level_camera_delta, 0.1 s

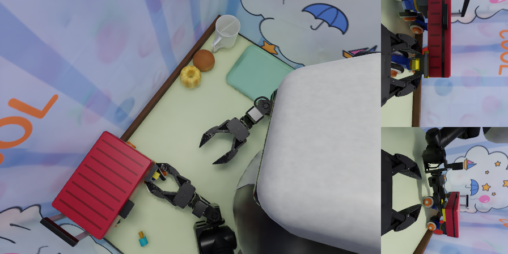R 57 772 61, -77 17 -61, -62 0 78, 69. L -137 767 3, -84 -6 54, 54 1 84, 52. Camera 871, 0 98 21, 100 0 0

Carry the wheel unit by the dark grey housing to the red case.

R500500500500500500501 L495500504500499501486
